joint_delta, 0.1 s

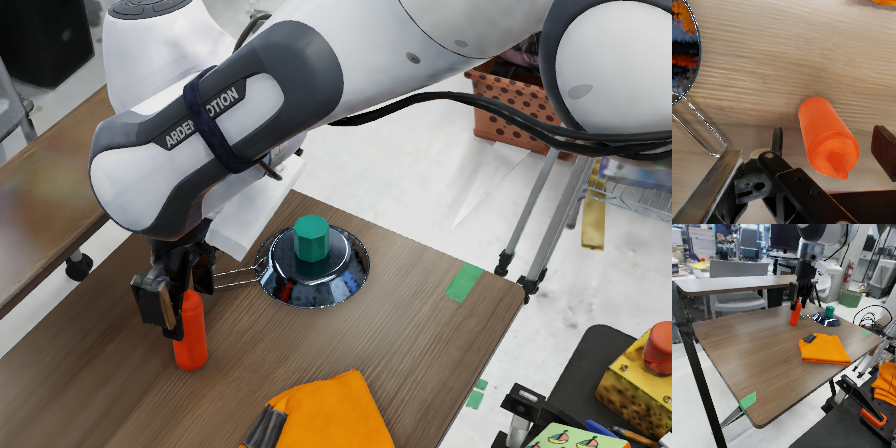R joints -8 47 6 -90 0 135 -18, 684 -17 76, -4 8 -100, -25 96 9, 66. Camera 218 393 813, 40 -58 -71, -82 -57 0

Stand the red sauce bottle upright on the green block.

R507503495503494505505501
